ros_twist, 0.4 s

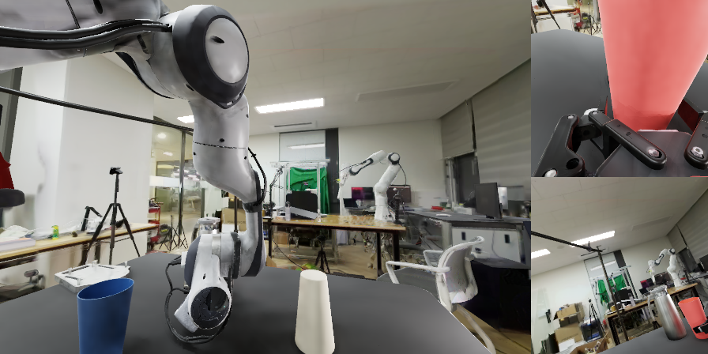R 624 136 40, 72 64 -26, 67 -75 0, 87. Camera 82 -324 340, 91 42 8, 42 -91 1

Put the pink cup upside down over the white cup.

twist: {linear: {x: -0.001, y: -0.001, z: -0.002}, angular: {x: 0.00, y: 0.00, z: 0.01}}
gripper: {position: 0.048}
